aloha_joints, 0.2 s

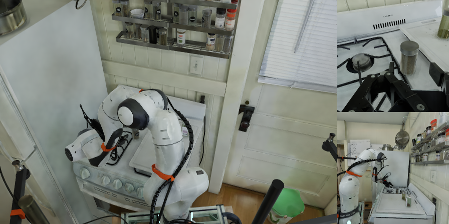R joints 14 29 40 -126 -85 91 -27, 482 245 130, 68 -65 -34, -70 -71 -5, 61. Camera -558 76 1236, 73 -6 -68, -8 -100 0
[0.250, 0.511, 0.700, -2.197, -1.483, 1.582, -0.474, 0.71]

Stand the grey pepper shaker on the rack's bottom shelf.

[0.281, 0.570, 0.666, -2.151, -1.452, 1.544, -0.499, 0.71]
